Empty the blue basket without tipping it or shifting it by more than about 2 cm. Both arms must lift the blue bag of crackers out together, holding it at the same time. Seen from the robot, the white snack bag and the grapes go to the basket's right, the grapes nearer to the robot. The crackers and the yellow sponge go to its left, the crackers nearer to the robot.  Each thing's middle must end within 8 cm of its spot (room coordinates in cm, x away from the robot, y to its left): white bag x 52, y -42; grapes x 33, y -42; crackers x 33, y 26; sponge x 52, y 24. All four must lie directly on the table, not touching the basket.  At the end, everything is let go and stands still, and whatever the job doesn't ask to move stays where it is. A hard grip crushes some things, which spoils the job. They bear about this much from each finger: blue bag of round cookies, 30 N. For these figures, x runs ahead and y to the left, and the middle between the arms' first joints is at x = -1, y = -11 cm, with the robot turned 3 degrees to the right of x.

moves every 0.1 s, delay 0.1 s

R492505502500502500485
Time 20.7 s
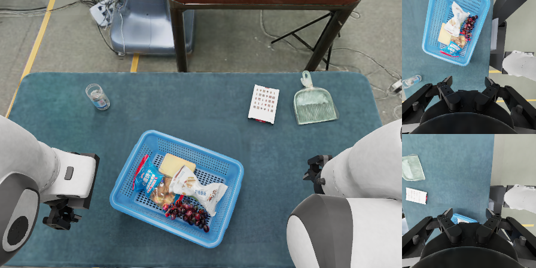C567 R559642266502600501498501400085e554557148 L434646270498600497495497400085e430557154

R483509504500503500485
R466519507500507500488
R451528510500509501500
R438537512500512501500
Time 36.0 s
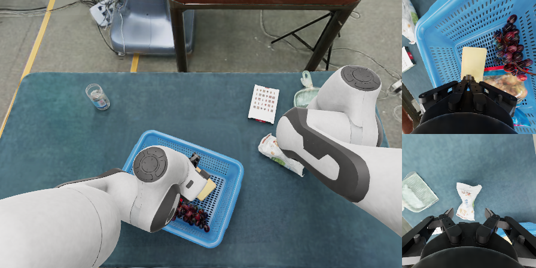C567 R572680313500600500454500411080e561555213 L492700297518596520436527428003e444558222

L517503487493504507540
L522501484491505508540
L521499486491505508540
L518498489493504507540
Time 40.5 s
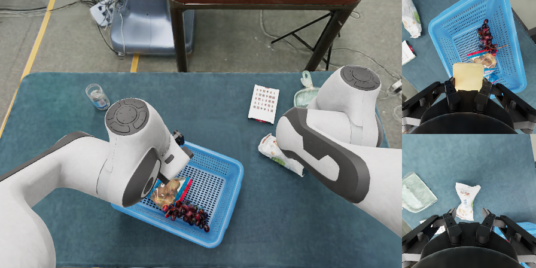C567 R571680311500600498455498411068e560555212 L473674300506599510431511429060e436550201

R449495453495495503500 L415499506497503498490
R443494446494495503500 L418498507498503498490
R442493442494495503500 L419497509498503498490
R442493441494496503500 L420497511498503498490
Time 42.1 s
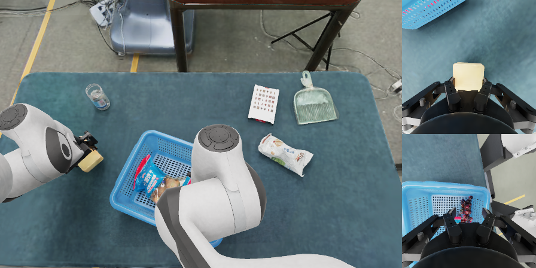C567 R501681266495597477470476408068e546550192 L405706313505600506430508429060e427562232

R471511510500501503500 L502515506502502497490
R482509510 L502506505502502497490
R488506509 L502501504502502497490
R490505508 L503499503501502497490
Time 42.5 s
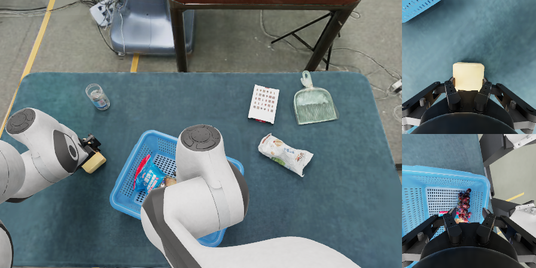C567 R494683266494597476469475408068e545551197 L404712314505600506430508429060e426566237

R491504507 L504499502501502497490
R492504507 L504499501501502497490
R493504505 L504500500
R494503503 L502500499
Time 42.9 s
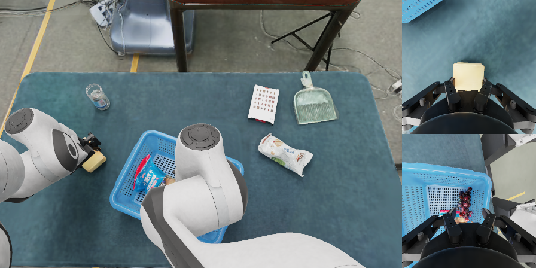C567 R493683267493597477469476408068e545551198 L405712315506600507429510430060e426566237

R496502501
R498501500
hold
hold
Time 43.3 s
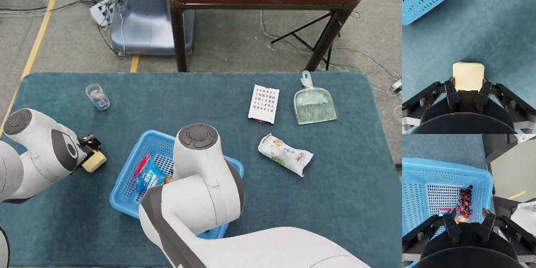C567 R492684268492597477469476408068e545552200 L405712315508599507429511431059e425566237

hold
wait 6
R500510502500502500500 L500499500500500500525
R499521504 L500499500500500500525
R500540502500503500500 L500499500500500500525
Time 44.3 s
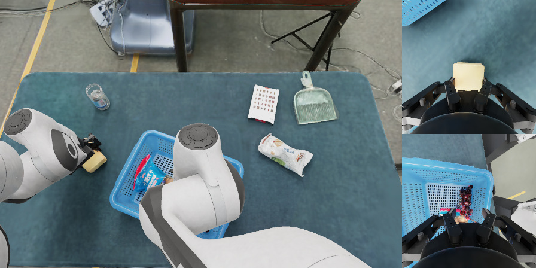C567 R492685269492597478468476408068e544552202 L405712314508599507429511431065e425566237

R502557500 L500499500500500500519
R504558497 L500489500500500500510
R504553496 L500479500
R503542498 L500462500
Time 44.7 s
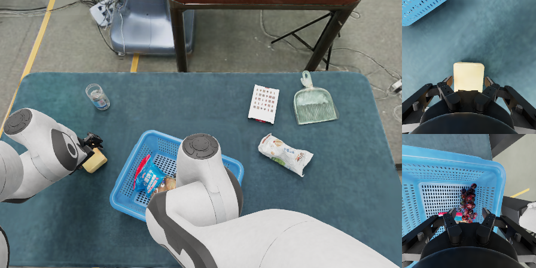C567 R492697268491597478466476409068e544555209 L405711315508599507429511431084e425565236

R503533500 L499449499
R503528500 L499437498
R504525499 L500431496
R504519499 L501441495
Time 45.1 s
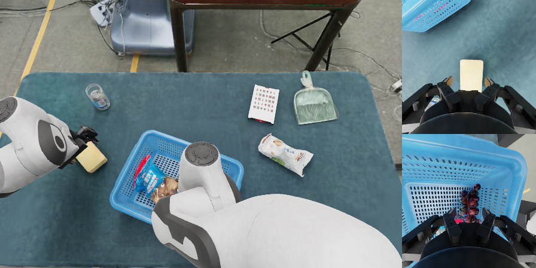C567 R492706268490597477466475409068e543558218 L405699316509599507428512432084e425560228

R504513500 L501453493500498502500
R504508500 L501473493499497502500
R503505501 L500489492499497502500
R503504501 L500500492498498502500
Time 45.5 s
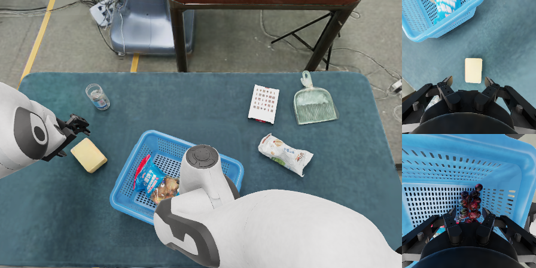C567 R492709267490597477466475409068e542560220 L405684317510599508428513432084e426555218

R503504501 L500504492498498503500
R503504501 L500504493498498503500
R502504500 L500503495499498503500
R501503500 L500501496
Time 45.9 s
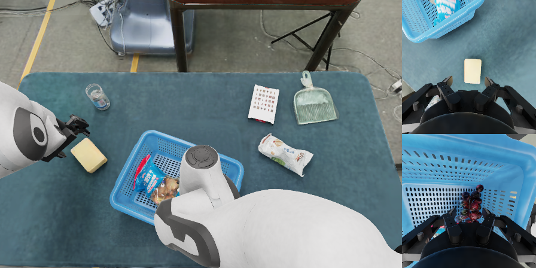C567 R493710268491597477467476409068e542560221 L405684315509599507428511431084e426555218

L499500498
hold
L499498500
L499498501
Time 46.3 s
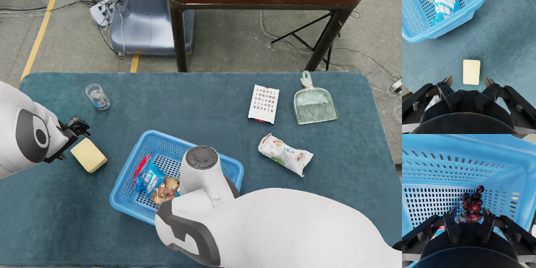C567 R493710267491597477467476409068e542560221 L405685314508600506429510430084e426555218

hold
hold
hold
hold
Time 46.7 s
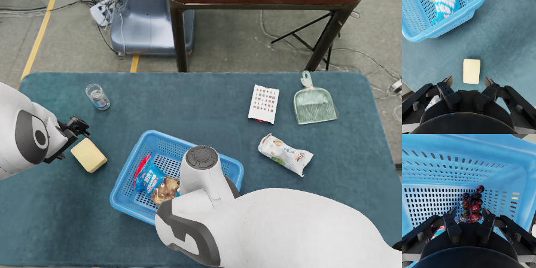C567 R493710267491597477467476409068e542560221 L405684315507599507429510430084e426555217

hold
R500498500500500500460
R500497500500500500460
R500496500500500500460
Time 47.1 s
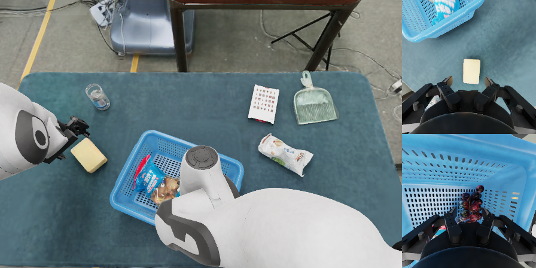C567 R493710267491597477467476409056e542560221 L405684314507599507429510430084e426555217

R500495500500500500460
R501496499500501499460 L504500499499495500500
R501496499499501499460 L507499498499489500500
R500486500499500500460 L514497495498478500500
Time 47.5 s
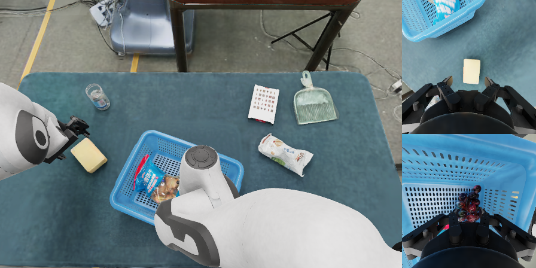C567 R493710268491597478466476409048e542560221 L405684314507599507431510428084e426555217

R500475502 L519494492498469499500
R500455502 L524492489498461499500
R500438501 L526490486497456500500
R501420499 L527489485497453500500
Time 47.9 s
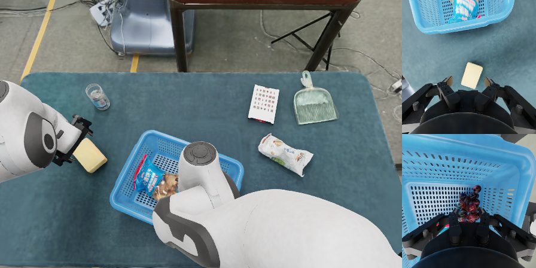C567 R492704270492597477466476409048e543558215 L412683313505600506461508408084e428553214

R503409497 L527488484497452500500
R515415495 L528489484497452499500
R526426494 L528489483496452499500
R546448492 L528490482496451499500
